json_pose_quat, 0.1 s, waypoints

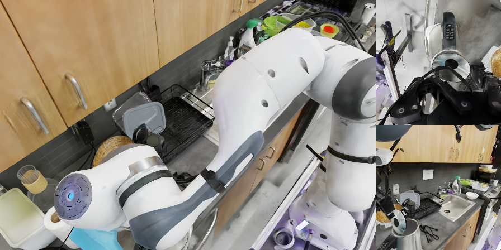R 355 423 356, 7 -31 -95, 99 10 3, 66. Camera 86 558 1052, 42 -50 -76, -76 -64 0
{"arm": {"position": [0.355, 0.423, 0.356], "rotation": [0.131, 0.663, 0.731, -0.096], "gripper": 0.066}}

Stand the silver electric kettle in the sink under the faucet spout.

{"arm": {"position": [0.356, 0.437, 0.286], "rotation": [0.129, 0.662, 0.728, -0.120], "gripper": 0.065}}
